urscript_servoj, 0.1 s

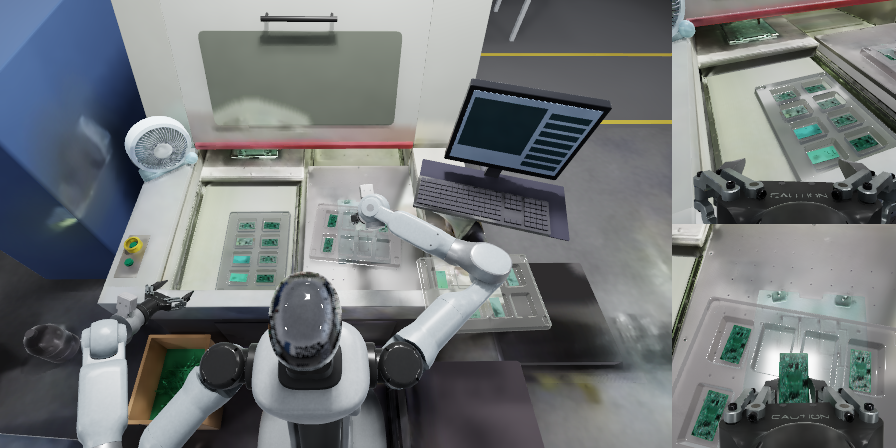R joints -138 -42 113 103 151 -35 65, 573 -153 123, 45 5 -89, 10 -100 -1, 33. L joints 138 -50 -112 -122 -58 29 44, 297 457 148, 76 -28 -59, -36 -93 -3, 101. Camera -192 -49 1239, 56 -1 -83, 0 -100 1
servoj([-2.4068, -0.7274, 1.9651, 1.7943, 2.6292, -0.6069, 1.1281]) # right
rq_move(172) # right
servoj([2.4067, -0.8711, -1.9529, -2.1347, -1.0056, 0.5017, 0.7752]) # left
rq_move(0) # left

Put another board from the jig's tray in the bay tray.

servoj([-2.3508, -0.6499, 1.9363, 1.8730, 2.6267, -0.6490, 1.1025]) # right
rq_move(255) # right
